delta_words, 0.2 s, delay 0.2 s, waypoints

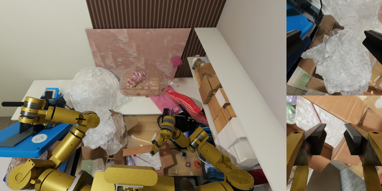R 93 1101 380, -8 99 10, 76 0 64, 30. L -482 878 532, 0 84 54, 82 -31 48, 91. Camera 1292, 1 77 63, 100 -1 0

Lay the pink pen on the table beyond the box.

R left 30 down 50 near 50 tipaway 1 ccw 15 tipleft 1 close 7 L right 0 tipaway 0
